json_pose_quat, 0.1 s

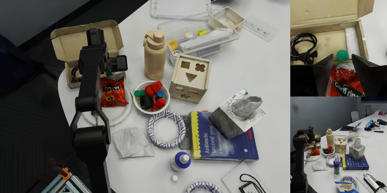R 390 433 89, 31 35 -88, 74 -67 -1, 39. Camera 156 3 761, 32 29 -90, 66 -75 0
{"arm": {"position": [0.390, 0.433, 0.089], "rotation": [0.101, -0.887, -0.393, -0.220], "gripper": 0.039}}

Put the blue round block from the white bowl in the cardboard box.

{"arm": {"position": [0.394, 0.425, 0.091], "rotation": [0.102, -0.889, -0.388, -0.219], "gripper": 0.040}}
